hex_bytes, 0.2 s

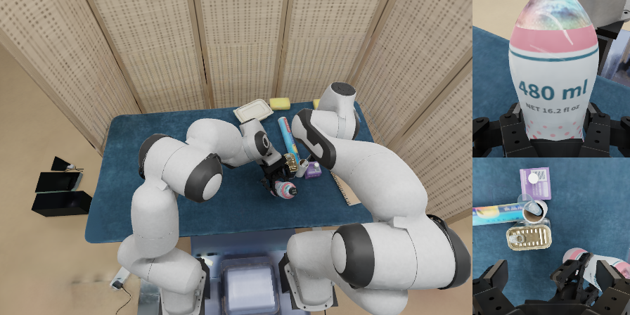R 259 881 548, -9 100 1, 6 1 -100, 85. L 169 1046 456, 44 71 -55, -83 9 -55, 51. Camera 1159, -2 86 51, 100 3 0

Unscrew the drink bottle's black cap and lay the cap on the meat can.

6D38838147F882E81600A7A085E79784C91E792DF1
